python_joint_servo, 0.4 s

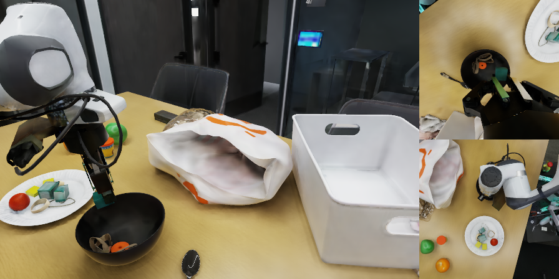R joints 6 -17 0 -146 -10 131 54, 437 29 108, 5 -10 -99, 66 75 -4, 30. Camera 109 -335 447, 82 34 -45, 37 -93 -3
arm.servo_j([0.111, -0.304, 0.001, -2.545, -0.166, 2.286, 0.940])
arm.gripper.move(0.030)

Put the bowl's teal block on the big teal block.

arm.servo_j([0.156, -0.183, 0.100, -2.413, -0.089, 2.242, 1.215])
arm.gripper.move(0.000)
